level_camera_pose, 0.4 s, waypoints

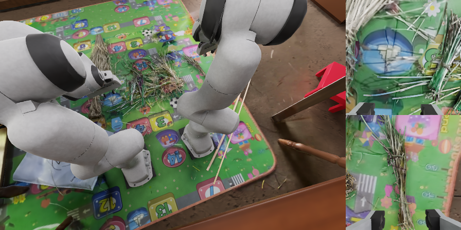R 235 671 705, -1 100 0, 86 1 51, 46. L -403 725 430, 10 99 -8, 91 -6 40, 46. Camera 860, 0 93 37, 100 0 0
R559668426499600500586501551046 L399681357510599492591494540046

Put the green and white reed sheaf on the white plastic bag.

L416688371503600497598498518047
